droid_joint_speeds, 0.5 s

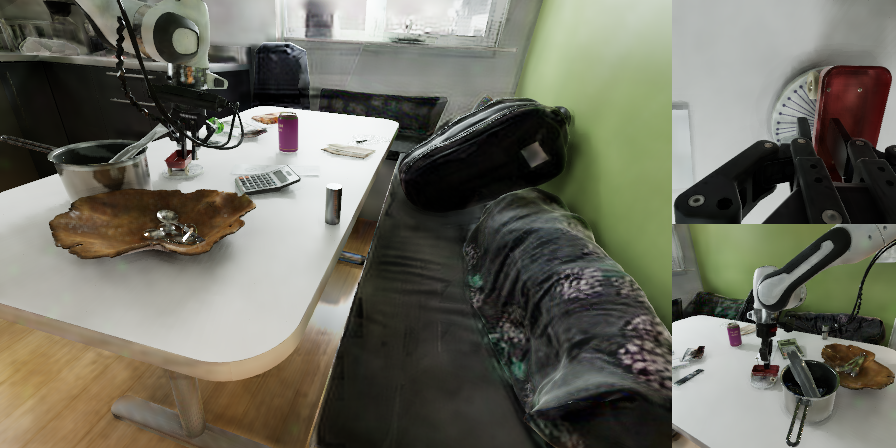R joints 13 59 14 -69 -4 126 -24, 676 312 54, -10 11 -99, -70 69 15, 20. Camera 260 -494 331, 70 53 -49, 63 -78 6

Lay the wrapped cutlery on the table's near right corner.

[0.00, 0.00, 0.00, 0.00, 0.00, 0.00, 0.00, 0.78]
